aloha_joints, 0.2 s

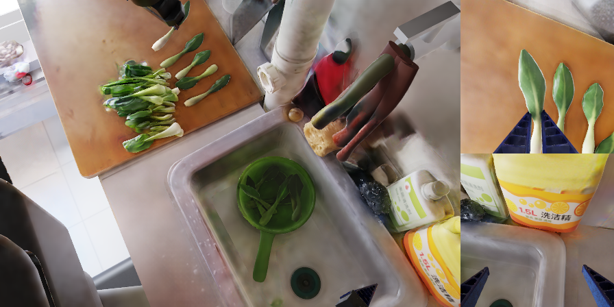R joints -10 -8 -6 -138 -15 87 -93, 437 -217 252, 80 13 -59, 17 -99 1, 103. L joints -36 93 -50 -82 90 49 65, 393 548 175, 32 12 -94, 36 -93 1, 13. Camera 227 -32 854, 17 30 -94, 87 -49 0
[-0.634, 1.627, -0.875, -1.423, 1.575, 0.854, 1.127, 0.12, -0.181, -0.147, -0.102, -2.413, -0.256, 1.518, -1.624, 1.00]

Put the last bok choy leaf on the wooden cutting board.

[-0.631, 1.625, -0.877, -1.418, 1.577, 0.854, 1.131, 0.08, -0.181, -0.147, -0.102, -2.413, -0.256, 1.518, -1.624, 1.00]
